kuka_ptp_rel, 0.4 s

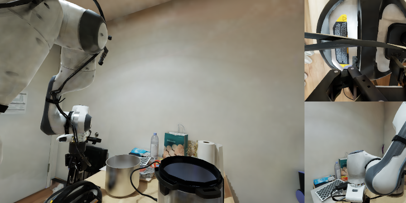R joints -5 19 37 -134 -20 148 -132, 427 283 145, -1 0 -100, 0 -100 0, 55. Camera -28 -304 484, 92 38 7, 38 -93 4

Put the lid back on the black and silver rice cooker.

PTP_REL {A1 5.31, A2 6.46, A3 -6.36, A4 1.43, A5 -6.51, A6 4.59, A7 4.76}
GRIP(55.9)
